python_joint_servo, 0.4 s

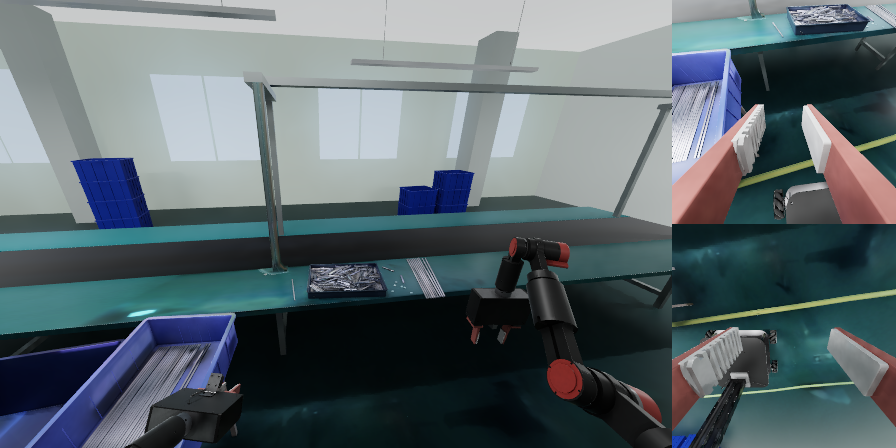R joints 166 -82 -69 -41 -20 115 -22, 592 -441 227, 0 1 -100, 0 -100 -1, 70. L joints -71 -101 134 -137 40 77 -15, 469 263 191, 78 -8 -61, -10 -99 1, 30. Torso joints 567. Base. Head 0 21. Camera 91 -1 774, 93 0 -36, 0 -100 0
right.servo_j([2.891, -1.428, -1.197, -0.716, -0.356, 2.005, -0.387])
right.gripper.move(0.070)
left.servo_j([-1.248, -1.763, 2.331, -2.394, 0.706, 1.349, -0.257])
left.gripper.move(0.030)
torso.move(0.567)
base.move(0.000, 0.000, 0.000)
head.move(0.000, 0.362)

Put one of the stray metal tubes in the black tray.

base.move(0.017, -0.011, 0.016)
